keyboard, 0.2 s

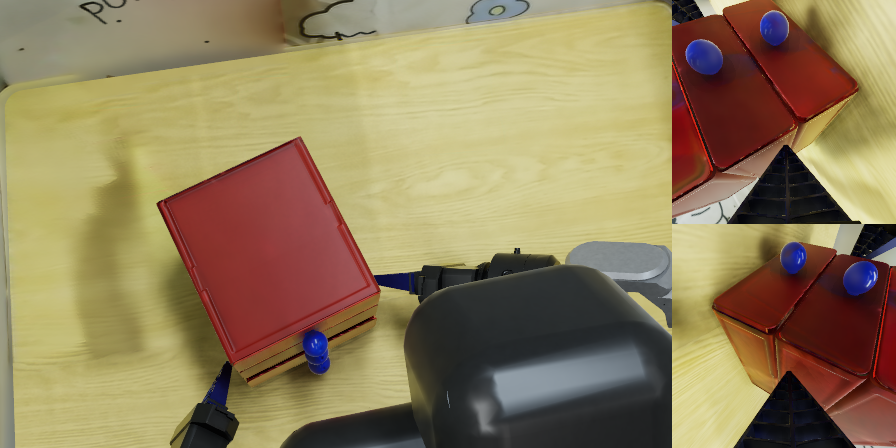R 48 1168 246, -90 44 8, -44 -86 -24, 0. L -135 1170 133, 31 42 86, -42 87 -28, 0. Camera 1266, 0 96 27, 100 0 0

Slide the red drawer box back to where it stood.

R> d1 f1 s2 L> d2 s4
